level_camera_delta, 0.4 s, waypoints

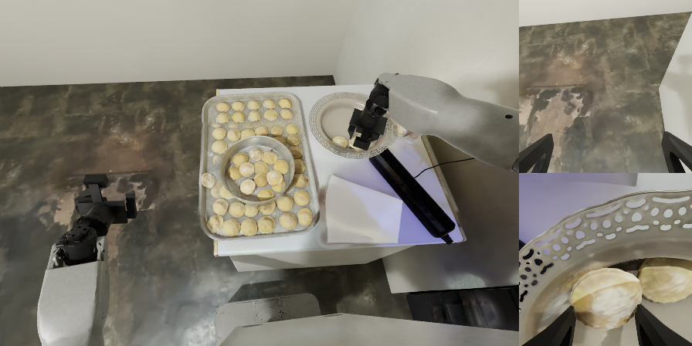R 342 705 493, 3 100 -3, -91 4 41, 47. L -393 669 270, -15 60 79, 99 13 9, 89. Base. Head -6 63. Camera 814, 1 89 46, 100 -1 0

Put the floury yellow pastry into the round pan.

R501494503501500500498 L500500500500500500500 B500500500 E500500
